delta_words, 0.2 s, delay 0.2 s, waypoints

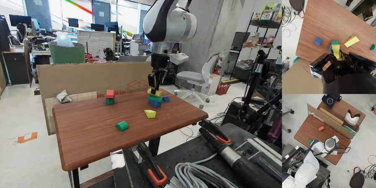R 87 245 621, 0 100 2, -50 1 -87, 29. Camera 319, 4 40 92, 100 -9 0

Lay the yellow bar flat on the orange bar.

R left 126 up 25 near 18 tipnear 1 close 29
